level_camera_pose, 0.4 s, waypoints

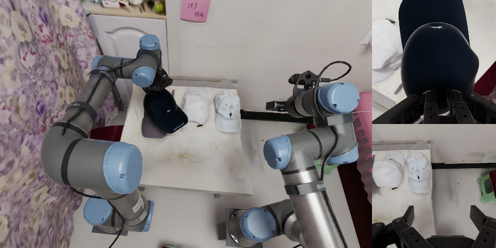R 371 643 444, 3 87 49, 100 1 -7, 88. L -126 822 647, 0 100 0, -82 0 -57, 17. Camera 1082, 2 86 50, 100 -2 0
R593661361503587549600501493088 L468705412500600500418500443017

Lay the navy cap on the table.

L480702391499600500493500400000
